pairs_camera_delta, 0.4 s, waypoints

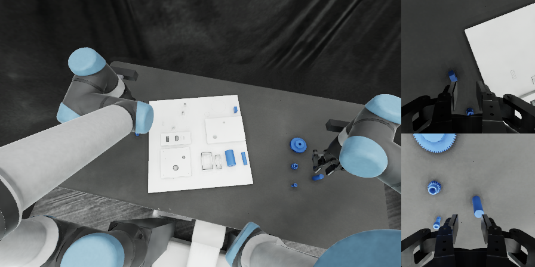R 410 119 669, -1 61 79, 98 17 -11, 31. L -250 -89 766, 12 31 94, 96 21 -19, 26. Camera 758, 0 -37 -93

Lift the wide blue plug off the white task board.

R: position x=-57 y=-134 z=+45 rotation rx=-4.8 ry=-5.7 rz=-5.8 grip=+1 | L: rotation rx=-0.1 ry=-0.1 rz=+0.0 grip=-1
